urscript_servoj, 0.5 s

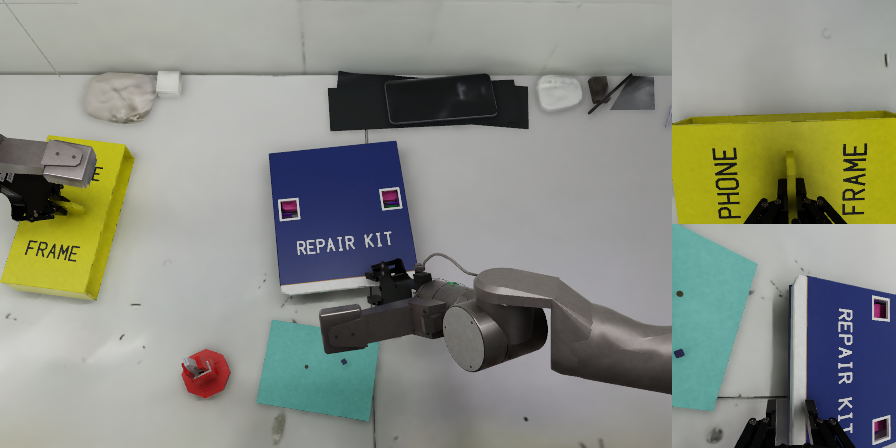R joints 78 52 -112 -123 25 41 11, 351 -60 48, 36 40 -84, 90 11 43, 26. L joints -100 54 129 -66 -30 -9 -65, 465 384 64, -2 -22 -97, -99 13 -1, 7. Camera 149 -1 863, 34 -1 -94, 0 -100 1
servoj([1.3584, 0.9074, -1.9546, -2.1483, 0.4287, 0.7156, 0.1946]) # right
rq_move(161) # right
servoj([-1.7492, 0.9440, 2.2601, -1.1526, -0.5160, -0.1530, -1.1293]) # left
rq_move(230) # left

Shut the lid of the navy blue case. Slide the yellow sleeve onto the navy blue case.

servoj([1.3811, 0.9167, -1.9440, -2.1705, 0.4433, 0.7313, 0.2205]) # right
servoj([-1.7613, 0.9481, 2.2584, -1.1639, -0.5165, -0.1457, -1.1379]) # left
rq_move(255) # left
